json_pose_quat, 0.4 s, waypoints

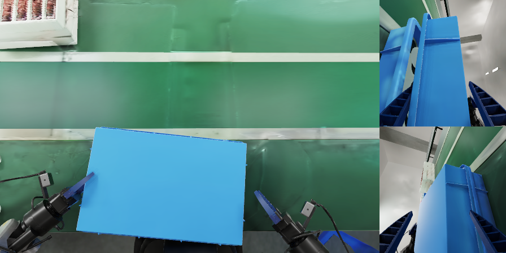R 256 -227 181, 79 57 -23, -2 -35 -94, 102. L 319 318 144, 68 -73 -13, -2 -19 98, 89. Camera 294 6 978, 23 -2 -97, -1 -100 2
{"right": {"position": [0.256, -0.227, 0.181], "rotation": [0.510, -0.740, 0.258, -0.356], "gripper": 0.102}, "left": {"position": [0.319, 0.318, 0.144], "rotation": [0.596, 0.717, 0.222, 0.287], "gripper": 0.089}}

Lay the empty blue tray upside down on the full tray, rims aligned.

{"right": {"position": [0.234, -0.245, 0.218], "rotation": [0.496, -0.748, 0.259, -0.356]}, "left": {"position": [0.319, 0.317, 0.142], "rotation": [0.524, 0.770, 0.184, 0.313], "gripper": 0.102}}
